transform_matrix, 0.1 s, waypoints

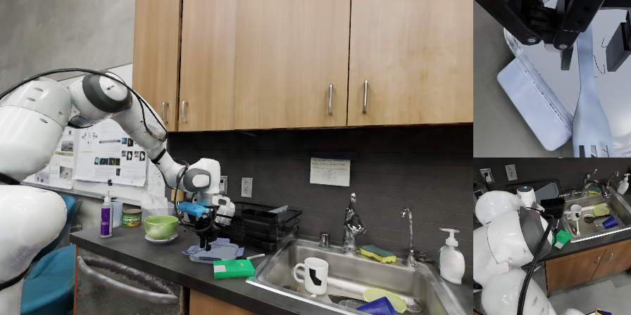R 601 -77 155, -1 1 -100, -36 -93 -1, 34. Camera -177 -547 504, 91 41 0, 41 -91 4
matrix: 0.933 -0.360 -0.011 0.601 -0.360 -0.933 0.013 -0.077 -0.015 -0.008 -1.000 0.155; gripper: 0.034

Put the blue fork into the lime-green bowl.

matrix: 0.931 -0.364 -0.006 0.605 -0.364 -0.931 0.001 -0.079 -0.005 0.001 -1.000 0.144
